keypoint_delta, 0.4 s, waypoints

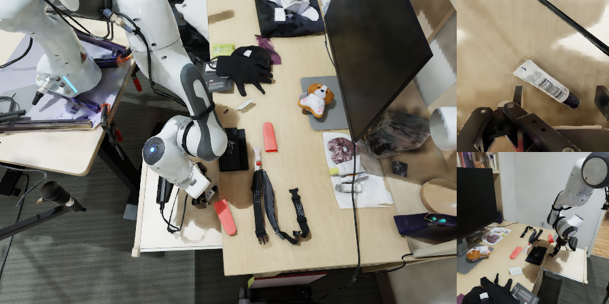R -66 965 332, 34 94 1, -2 0 100, 76. Camera 919, 0 89 45, 100 0 0

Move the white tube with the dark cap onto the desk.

R503507498502500498500499507
